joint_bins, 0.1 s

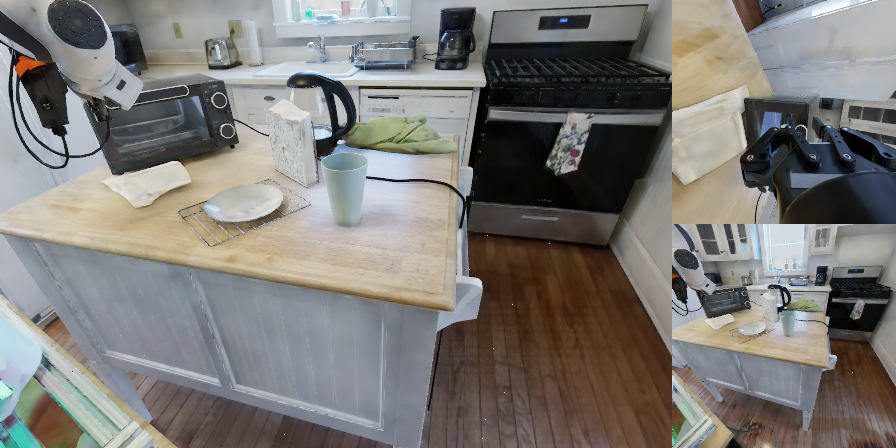R joints 23 -7 7 -148 113 142 -47, 430 352 214, 31 83 -47, 17 43 88, 40. Camera 25 -564 383, 70 47 -53, 53 -85 -5

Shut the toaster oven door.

128 128 128 128 128 128 128 116
